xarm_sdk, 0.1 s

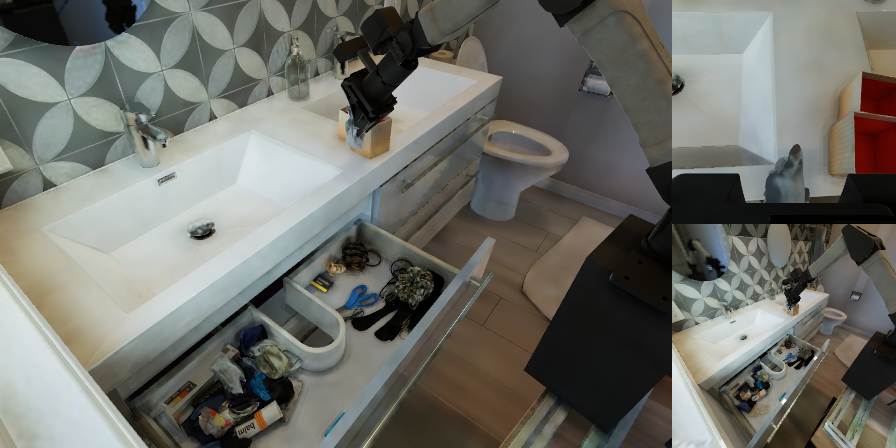R 571 -5 120, 64 7 -77, 12 -99 2, 24. Camera -7 565 535, 58 -50 -64, -65 -76 0
arm.set_servo_cartesian([571.0, -5.0, 119.7, 178.7, -39.8, 8.0])
arm.set_gripper_position(270)

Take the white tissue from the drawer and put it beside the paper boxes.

arm.set_servo_cartesian([585.2, -31.1, 89.5, 179.4, -38.1, 10.1])
arm.set_gripper_position(241)
